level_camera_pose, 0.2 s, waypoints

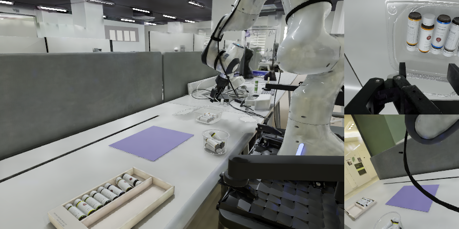R 254 283 1281, -21 89 41, -63 19 -75, 56. Camera 417, 0 28 96, 100 0 0
R563571570479589541437519425056

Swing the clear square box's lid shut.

R558570569491591540438526426056
